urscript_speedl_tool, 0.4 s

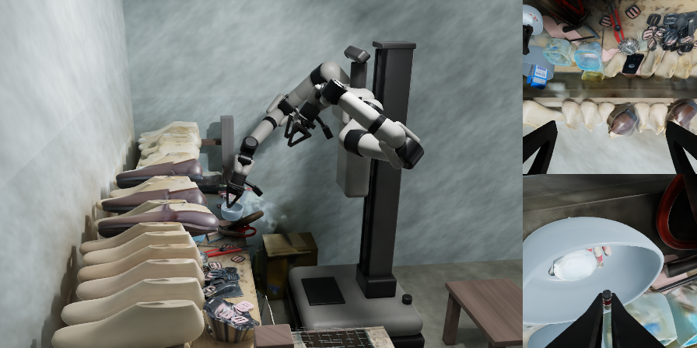R -127 798 1826, -33 91 -25, 6 -24 -97, 6. L 91 452 1574, -57 82 -2, 7 2 -100, 89. Camera 859, 0 34 94, 100 0 0

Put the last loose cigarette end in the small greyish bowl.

speedl(in_tool([0.023, 0.004, 0.033, -0.01, -0.01, -0.04]), a=5) # right
rq_move(247) # right
speedl(in_tool([0.000, 0.000, 0.000, 0.00, 0.00, 0.00]), a=5) # left
rq_move(2) # left
